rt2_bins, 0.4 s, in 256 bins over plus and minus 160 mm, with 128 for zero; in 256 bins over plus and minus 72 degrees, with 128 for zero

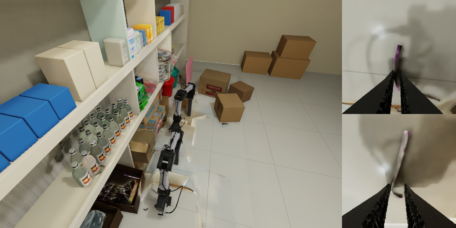R 81 4 15, 0 0 -100, 1 -100 0, 31. L -1 767 18, 0 -1 -100, 99 11 0, 14. Camera -180 1265 1370, 19 -75 -64, -97 -25 0

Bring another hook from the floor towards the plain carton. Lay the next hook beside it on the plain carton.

0 131 126 163 130 127 128 255 145 87 183 126 128 122 255
